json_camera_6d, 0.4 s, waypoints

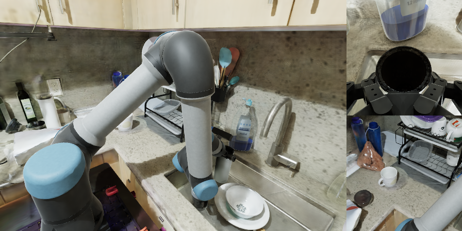R 257 195 846, 53 41 74, 67 33 -66, 74. Camera 700, 3 -91 -42
{"arm": {"position": [0.257, 0.195, 0.846], "rotation": [0.516, -0.850, 0.105, 0.675, 0.328, -0.661], "gripper": 0.074}}

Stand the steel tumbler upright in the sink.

{"arm": {"position": [0.256, 0.207, 0.852], "rotation": [0.518, -0.849, 0.105, 0.673, 0.329, -0.663], "gripper": 0.034}}
